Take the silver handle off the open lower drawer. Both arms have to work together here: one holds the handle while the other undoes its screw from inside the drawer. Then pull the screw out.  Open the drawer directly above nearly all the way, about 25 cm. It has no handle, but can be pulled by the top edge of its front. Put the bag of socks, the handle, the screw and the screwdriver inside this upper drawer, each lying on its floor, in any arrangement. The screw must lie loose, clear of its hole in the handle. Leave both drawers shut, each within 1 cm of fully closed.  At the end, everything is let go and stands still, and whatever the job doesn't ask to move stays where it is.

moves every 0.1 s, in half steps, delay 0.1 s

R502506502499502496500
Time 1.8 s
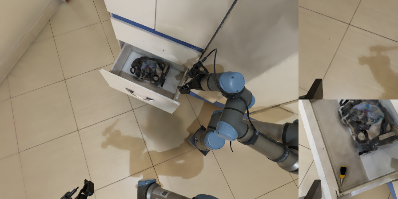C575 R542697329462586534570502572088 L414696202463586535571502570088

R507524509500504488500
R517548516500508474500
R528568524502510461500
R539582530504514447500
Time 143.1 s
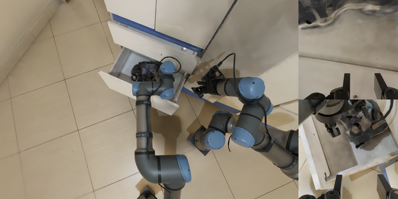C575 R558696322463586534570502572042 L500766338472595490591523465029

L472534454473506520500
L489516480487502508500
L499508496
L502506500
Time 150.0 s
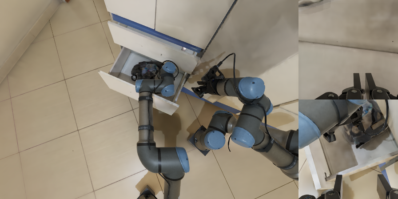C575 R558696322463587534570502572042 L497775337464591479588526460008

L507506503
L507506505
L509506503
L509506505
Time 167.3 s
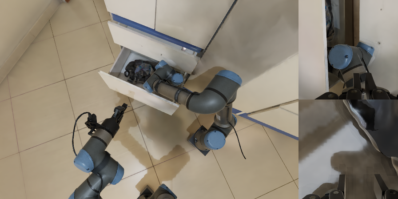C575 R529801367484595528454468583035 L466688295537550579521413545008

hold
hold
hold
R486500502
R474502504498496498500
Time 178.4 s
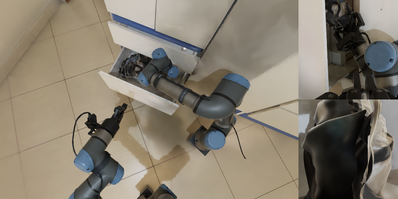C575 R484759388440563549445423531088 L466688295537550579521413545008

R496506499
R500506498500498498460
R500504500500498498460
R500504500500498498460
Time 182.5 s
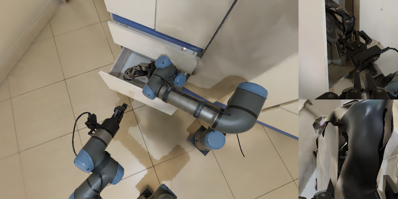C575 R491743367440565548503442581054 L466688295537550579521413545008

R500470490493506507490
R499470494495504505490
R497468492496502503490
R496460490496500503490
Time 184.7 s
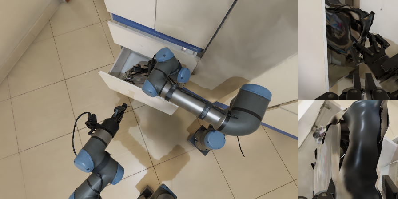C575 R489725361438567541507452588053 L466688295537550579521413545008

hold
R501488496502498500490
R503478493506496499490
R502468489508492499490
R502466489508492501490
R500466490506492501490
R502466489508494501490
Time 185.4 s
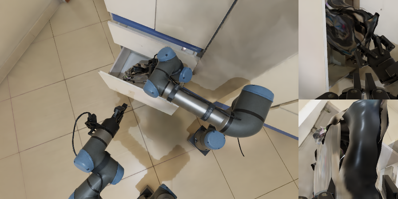C575 R490719359436565542503448585053 L466688295537550579521413545008

R501474492506494501490
R503474491506494501490
R501474492506494501490
R502468489508494501490
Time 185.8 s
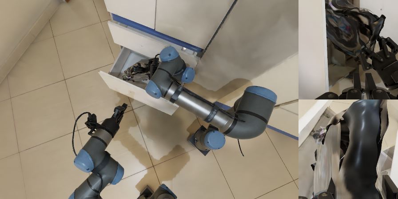C575 R490715358435563542501445584053 L466688295537550579521413545008

R500466490508494501490
R503466491506494499490
R501466492506494499490
R503474491506494501490
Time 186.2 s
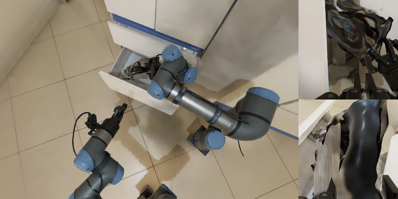C575 R491709357433561543498441581053 L466688295537550579521413545008

R500474490506494501490
R502472489506494501490
R502468489508494501490
R502468489508492501490
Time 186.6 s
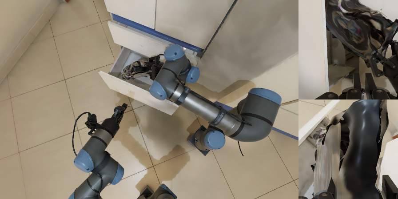C575 R491704355431559543495438578053 L466688295537550579521413545008

R500468490508492501490
R500468490506492499490
R503474491506496501490
R501472492506494501490
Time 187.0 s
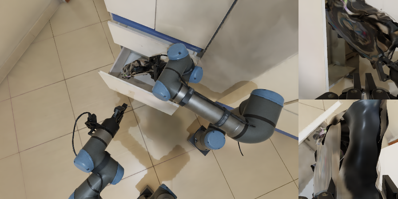C575 R491699354430557542492434575053 L466688295537550579521413545008

R503472491506494501490
R503468491508492501490
R502468489508494501490
R502466489508494501490
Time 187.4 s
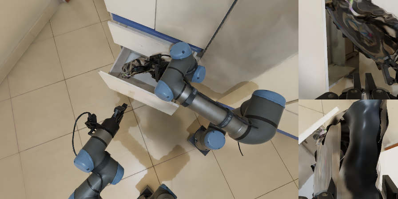C575 R492693352427554542490431571053 L466688295537550579521413545008

R500466490506494501490
R501474494506494499490
R501474492506494499490
R503472493508494501490
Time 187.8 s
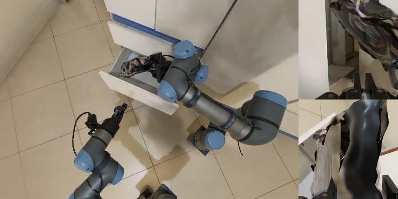C575 R492688351426553542487428568053 L466688295537550579521413545008

R503468491508494501490
R505466491508492501490
R505466491508492501490
R505468491508492501490
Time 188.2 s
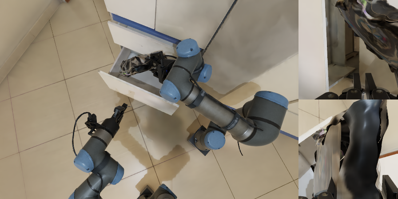C575 R493682349424550541484424564053 L466688295537550579521413545008

R503474493506496501490
R503474493506496501490
R503472493506494501490
R505466493508492501490
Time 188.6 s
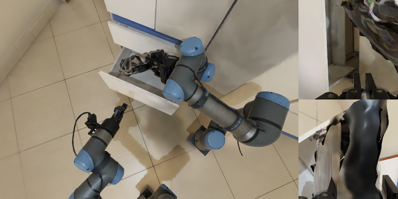C575 R494677348423548541483422560053 L466688295537550579521413545008

R505466495508494501490
R505468495510494500490
R505466495510494500490
R503474495508494501490
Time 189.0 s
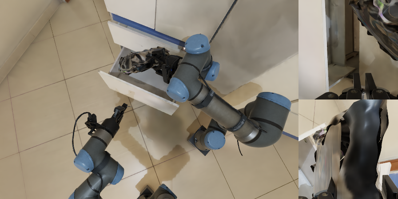C575 R494672348421546541481419555053 L466688295537550579521413545008

R503474495506494501490
R505472495508494501490
R507466495508494501490
R507468495510494500490
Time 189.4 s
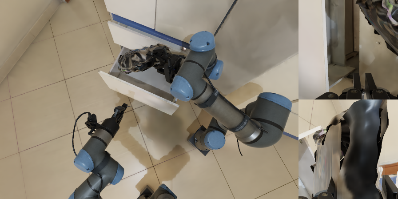C575 R495667347419544540480416550053 L466688295537550579521413545008

R508466497508494501490
R508466497510494500490
R506474497506494499490
R504476497508494499490
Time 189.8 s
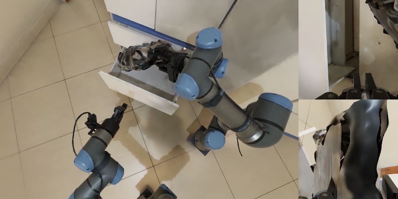C575 R497660346418541540478413544053 L466688295537550579521413545008

R506474499508494501490
R506470499510494500490
R508468499510494500490
R508466497510494500490
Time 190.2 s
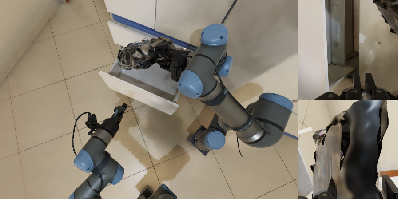C575 R498655346416539539477411538053 L466688295537550579521413545008

R506470499510494500490
R504476499506494501490
R504476499508494501490
R506476499508494501490
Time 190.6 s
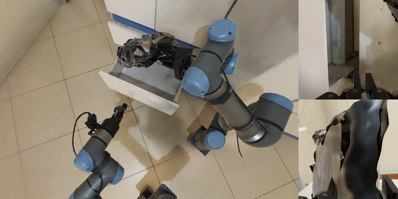C575 R499650346415536538476409533053 L466688295537550579521413545008

R508470499510494500490
R508468499510494500490
R506470499510494498490
R506470499510494500490
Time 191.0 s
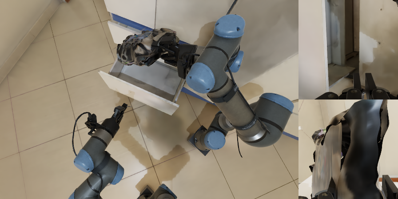C575 R501644346413534537475407527053 L466688295537550579521413545008

R506476499506496501490
R506476499508496501490
R506472499508494501490
R506470501510494500490
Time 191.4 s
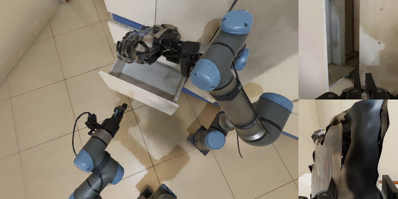C575 R502639346412531536475405520053 L466688295537550579521413545008

R506470499508494501490
R506470499510494498490
R506470499510492498490
R506476501508494501490
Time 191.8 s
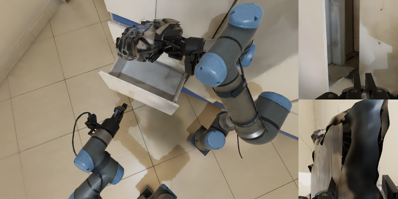C575 R504633346411529535474404513053 L466688295537550579521413545008

R506476499508496501490
R506474499508496501490
R508468499510494500490
R506470501510492500490
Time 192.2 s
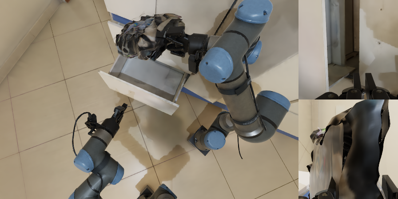C575 R505628346410527534474404507053 L466688295537550579521413545008

R506470499510494500490
R506470499510494500490
R506478499506496499490
R502488502
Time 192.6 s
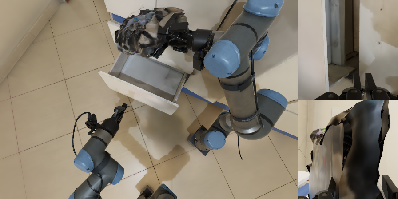C575 R507622345408524532475403500053 L466688295537550579521413545008

hold
hold
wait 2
L510500513501502504493
L534496547504510512493
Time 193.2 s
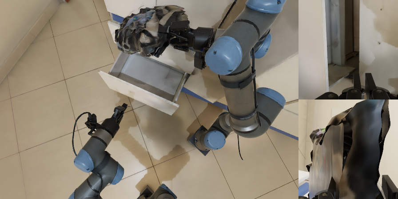C575 R507622346408525532474403500053 L466688295537550579521413545008

L576492595508520523493
L621490639515528532493
L668490664522532535493
L709492669530534534493
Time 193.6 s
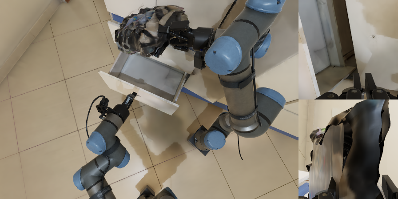C575 R506622346408525531474403500053 L486686317540550577543416533008

L737492655531532530493
L739496626532528521493
L706498589527522514493
L640502551517514507493
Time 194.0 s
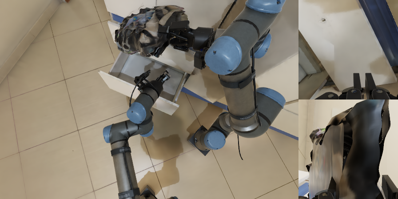C575 R506622346408525531474403500053 L527685342547541578559420507008

L566502520509506505493
L517500505
hold
hold
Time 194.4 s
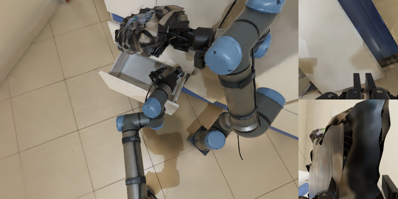C575 R506622346408525531474403500053 L535685344548539578561421502008

hold
L504500510495498497493
L507498533491492491493
L514494565481484483493
L524494589476476475493
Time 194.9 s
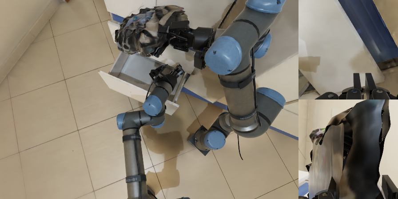C575 R506622346408525531474403500053 L536684350547541578557418509008

L532496602471472468493
L539502603470468466493
L542504597471468468493
L541508581475470472493
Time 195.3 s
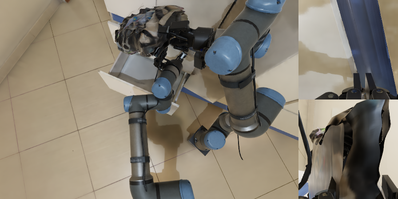C575 R506622346408525531474403500053 L542684366541546579538413531008

L536508561480476477493
L524510537488484486493
L511504517493492495493
L503502504
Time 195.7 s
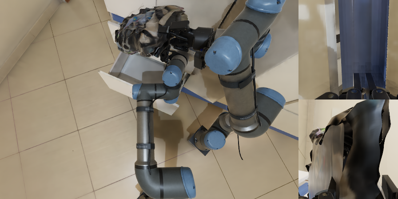C575 R506622346408525531474403500053 L547685376536550579522413545008

hold
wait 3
L502502498
L501502496
L504512501
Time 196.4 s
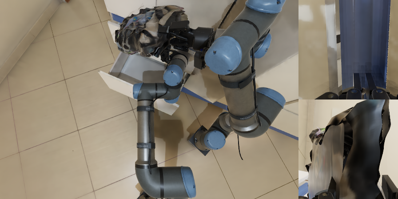C575 R506622346408525531474403500052 L548686376536551578521414546008

L507514509
L509520517
L506518515
L497508496
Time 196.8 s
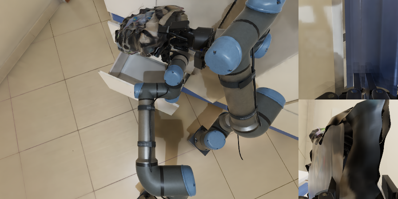C575 R506622346408525531474403500052 L549689378536551578521414546008

L491502479
L488498474
L486500476
L486500474
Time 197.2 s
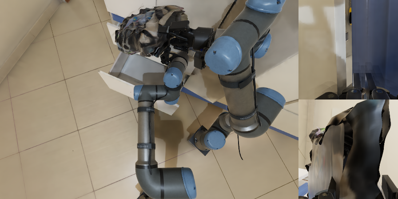C575 R506622346408525531474403500052 L548690375536550579521414546008

L483500468
L483498468
L483500470
L483500470
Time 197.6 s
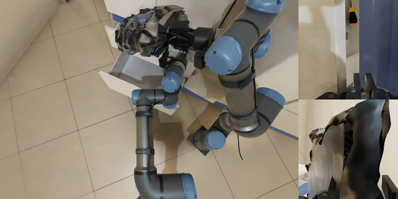C575 R506622346408525531474403500052 L546690370536550579521414546008

L483500468
L486500476
L486500476
L486500476
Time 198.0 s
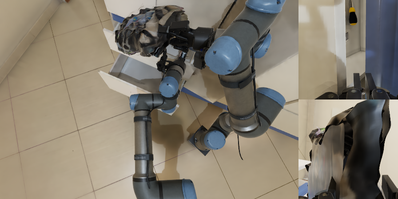C575 R506622346408525531474403500052 L543690365536550579521414546008

L483500468
L483500470
L483500470
L483500470
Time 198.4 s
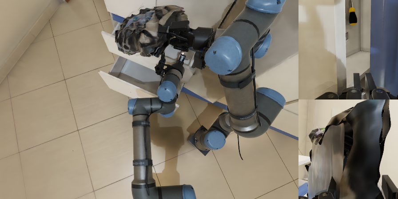C575 R506622346408525531474403500052 L541689359536550579521414546008

L483500468
L486500476
L486500476
L486500476
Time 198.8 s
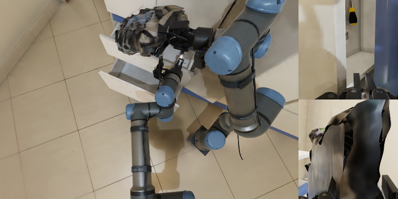C575 R506622346408525531474403500052 L539689355536550579521414546008

L483500468
L483500470
L483500468
L483500470
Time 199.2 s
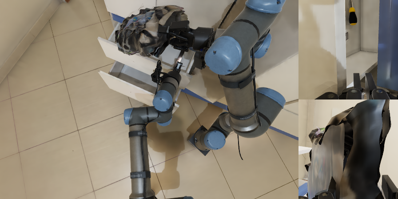C575 R506622346408525531474403500052 L536689350536550579521414546008

L483500468
L486500476
L486500476
L486500476
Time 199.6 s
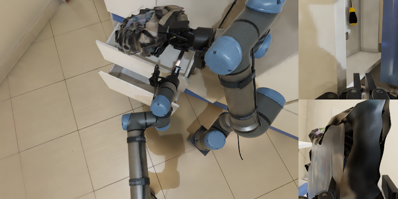C575 R506622346408525531474403500052 L534689345536550579521414546008

L483500470
L483500470
L483500468
L483500468
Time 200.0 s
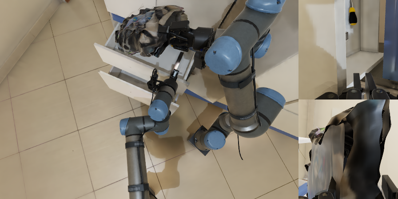C575 R506622346408525531474403500052 L531689340536550579521414546008

L483500468
L486500476
L486500476
L486500476
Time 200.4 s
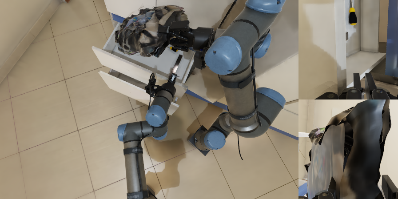C575 R506622346408525531474403500052 L529689335536550579521414546008

L485500470
L485500470
L483500468
L483500468
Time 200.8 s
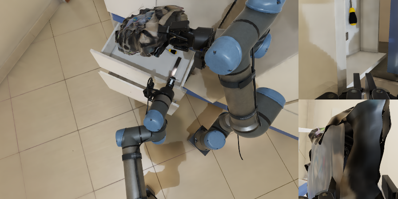C575 R506622346408525531474403500052 L527689330536550579521414546008

L483500468
L488500476
L488502478
L488500478
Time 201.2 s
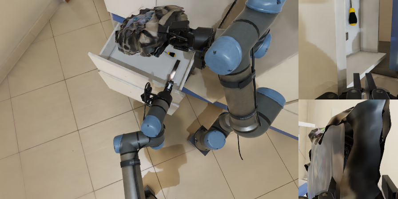C575 R506622346408525531474403500052 L525689325536550579521414546008

L486502474
L489502483
L495502493
hold
